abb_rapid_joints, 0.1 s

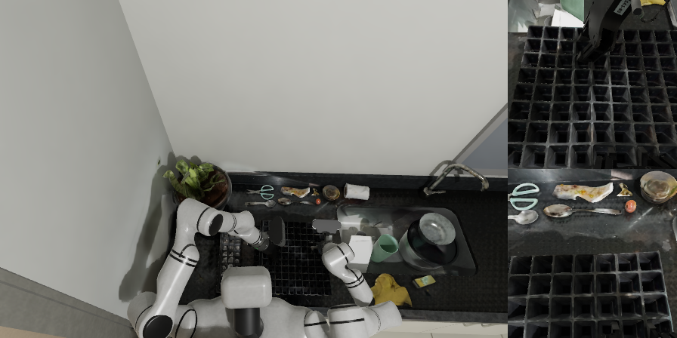R joints 11 100 -99 -121 -153 -95 213, 343 -257 104, 43 1 -91, 1 -100 -1, 33. L joints -121 -95 29 -81 137 19 -78, 292 -95 108, 1 -44 -90, -100 -1 -1, 31. Camera -91 -10 1283, 56 2 -83, 3 -100 0
T_ROB_R: MoveAbsJ [10.7,100.3,-99.2,-121.0,-153.1,-94.9,212.6], vmax, fine, tool0;
T_ROB_R: g_MoveTo 33.2;
T_ROB_L: MoveAbsJ [-121.0,-94.6,29.3,-81.0,137.4,19.1,-77.8], vmax, fine, tool0;
T_ROB_L: g_MoveTo 31.1;

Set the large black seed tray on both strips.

T_ROB_R: MoveAbsJ [15.2,104.2,-102.8,-120.9,-157.2,-98.3,216.1], vmax, fine, tool0;
T_ROB_R: g_MoveTo 12.2;
T_ROB_L: MoveAbsJ [-118.1,-90.4,30.1,-85.0,138.8,18.6,-74.9], vmax, fine, tool0;
T_ROB_L: g_MoveTo 11.6;
